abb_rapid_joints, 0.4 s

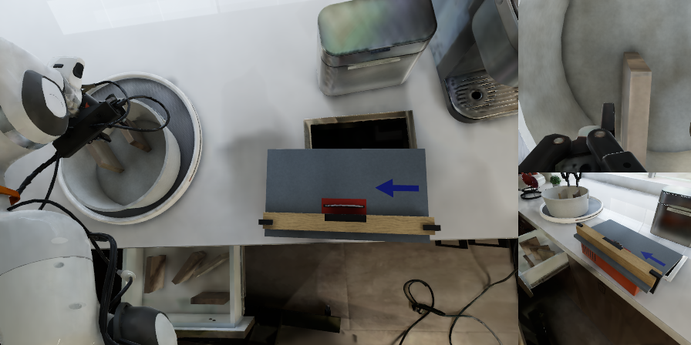R joints 20 41 11 -59 -9 97 -12, 663 319 173, -3 -4 -100, -66 75 -1, 53. Camera 456 -173 881, 17 17 -97, 9 -98 -16
MoveAbsJ [19.8,41.1,10.9,-59.1,-9.1,96.9,-12.3], vmax, fine, tool0;
g_MoveTo 52.7;

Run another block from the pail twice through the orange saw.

MoveAbsJ [19.7,42.1,10.9,-57.4,-9.0,96.4,-13.0], vmax, fine, tool0;
g_MoveTo 52.3;
